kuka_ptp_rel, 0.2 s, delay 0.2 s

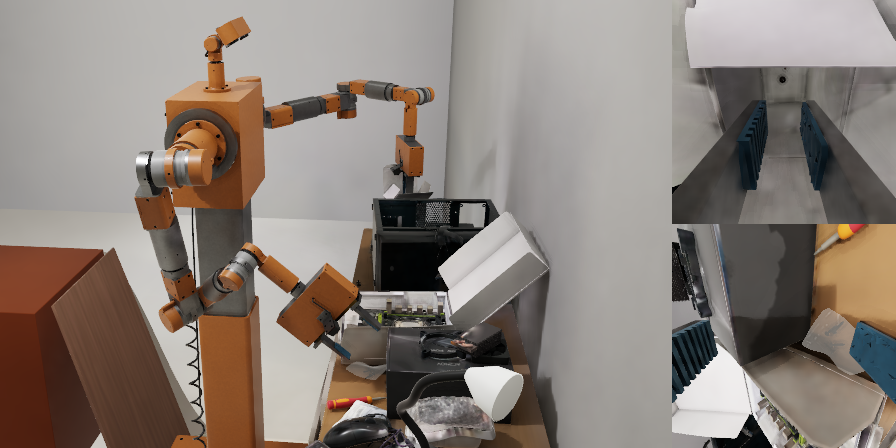R joints 94 -106 -47 -135 20 90 49, 381 -399 103, 77 -1 -64, -64 1 -77, 88. L joints -3 41 1 -88 88 -92 -56, 468 424 172, 0 1 -100, -28 96 1, 22. Camera 473 -1775 862, -10 93 -34, 99 10 0

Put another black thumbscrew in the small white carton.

L: PTP_REL {A1 -0.46, A2 0.04, A3 -0.16, A4 0.06, A5 -0.33, A6 -0.56, A7 0.01}
L: GRIP(20.6)
